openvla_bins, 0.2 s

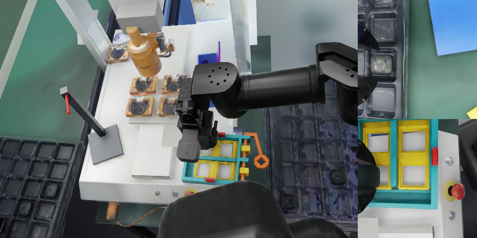R 70 66 1011, 20 47 86, -97 -5 26, 37. L -525 292 1001, 18 46 87, -97 -5 23, 42. Camera 967, -18 -47 -86

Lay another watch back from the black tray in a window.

128 128 128 128 128 128 0 127 129 128 127 127 129 111
